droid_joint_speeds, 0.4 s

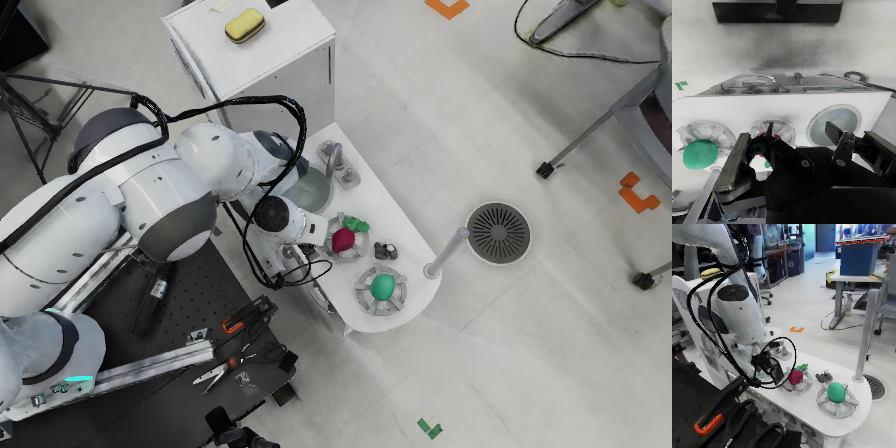R joints 0 64 10 -105 87 185 -84, 526 21 83, 18 8 -98, -3 100 8, 87. Camera 386 -348 1366, 17 26 -95, 84 -55 0

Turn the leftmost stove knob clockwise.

[0.02, 0.00, -0.01, 0.00, 0.00, 0.01, 0.01, 0.00]
